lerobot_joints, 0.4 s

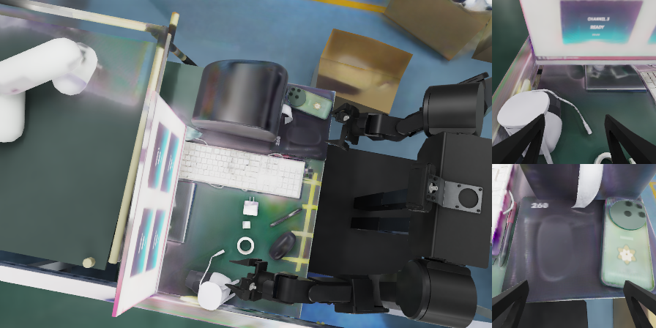R joints 39 27 22 -130 -8 -35 38, 195 -228 64, 72 -3 -69, -3 -100 1, 97. L joints 0 -9 10 118 13 -4 -55, 429 280 191, 91 1 -42, 1 -100 0, 62. Camera 424 126 1260, 2 -15 -99, -98 -19 1
{"right_j1.pos": 38.6, "right_j2.pos": 26.6, "right_j3.pos": 21.8, "right_j4.pos": -130.3, "right_j5.pos": -8.0, "right_j6.pos": -34.8, "right_j7.pos": 38.3, "right_grip.pos": 97, "left_j1.pos": -0.1, "left_j2.pos": -9.2, "left_j3.pos": 9.7, "left_j4.pos": 118.3, "left_j5.pos": 12.8, "left_j6.pos": -3.7, "left_j7.pos": -54.6, "left_grip.pos": 62}

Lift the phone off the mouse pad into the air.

{"right_j1.pos": 43.3, "right_j2.pos": 28.9, "right_j3.pos": 14.7, "right_j4.pos": -131.4, "right_j5.pos": -15.9, "right_j6.pos": -37.6, "right_j7.pos": 32.1, "right_grip.pos": 98, "left_j1.pos": -0.1, "left_j2.pos": -9.2, "left_j3.pos": 9.7, "left_j4.pos": 118.3, "left_j5.pos": 12.8, "left_j6.pos": -3.7, "left_j7.pos": -54.6, "left_grip.pos": 62}
